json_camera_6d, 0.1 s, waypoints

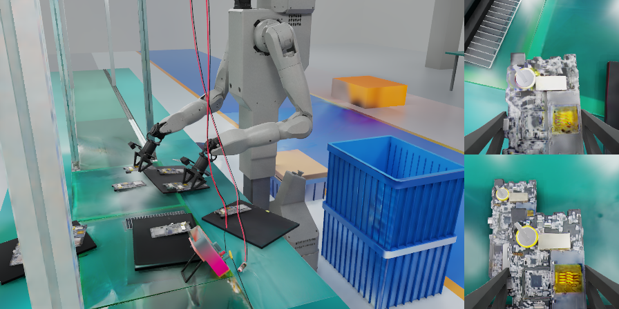R -479 66 2154, -50 86 2, -48 -30 82, 72. L -201 143 1954, -52 85 -8, -57 -28 78, 72. Base. Camera 895, 0 -94 -34
{"right": {"position": [-0.479, 0.066, 2.154], "rotation": [-0.718, -0.407, -0.565, -0.482, -0.296, 0.825], "gripper": 0.072}, "left": {"position": [-0.201, 0.143, 1.954], "rotation": [-0.636, -0.451, -0.626, -0.566, -0.279, 0.776], "gripper": 0.072}, "base": [0.000, 0.000, 0.000]}

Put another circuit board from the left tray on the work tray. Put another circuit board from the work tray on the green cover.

{"right": {"position": [-0.512, 0.068, 2.159], "rotation": [-0.681, -0.445, -0.581, -0.499, -0.299, 0.814], "gripper": 0.065}, "left": {"position": [-0.239, 0.127, 1.999], "rotation": [-0.628, -0.436, -0.645, -0.586, -0.279, 0.760], "gripper": 0.065}, "base": [0.000, 0.000, 0.000]}
